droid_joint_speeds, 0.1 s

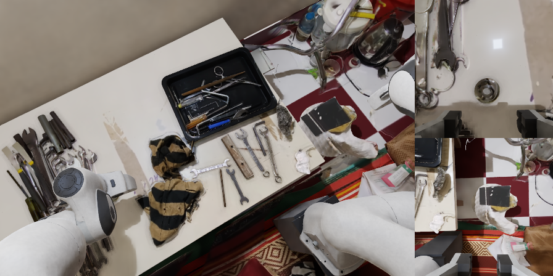R joints -22 -40 -27 -158 -20 119 15, 219 -573 297, -1 0 -100, -6 -100 0, 23. L joints -19 14 6 -151 -5 165 47, 414 233 69, 0 0 -100, -17 -99 0, 50. Camera 170 18 1015, 26 -15 -95, -50 -87 0

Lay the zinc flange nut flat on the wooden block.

[0.00, 0.00, 0.00, 0.00, 0.00, 0.00, 0.00, 0.71, 0.01, 0.00, 0.00, 0.00, 0.01, 0.00, 0.00, 0.35]
